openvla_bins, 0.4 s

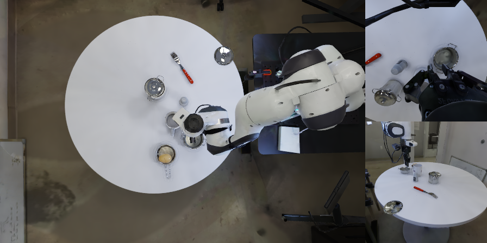R 41 38 1339, 1 9 100, 7 99 -9, 36. Camera 1430, 0 -7 -100

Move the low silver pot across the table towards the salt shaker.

129 132 136 128 127 129 104
